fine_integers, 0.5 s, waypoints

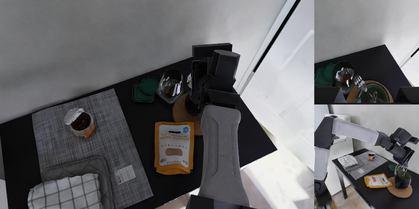R 461 -274 197, 76 -27 -59, -31 -95 3, 28. Camera 152 -6 780, 44 -18 -88, -37 -93 0
46136,-27439,19662,26323,-3918,13247,2800

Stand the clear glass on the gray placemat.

51197,-22564,22245,25597,-5997,13864,2754
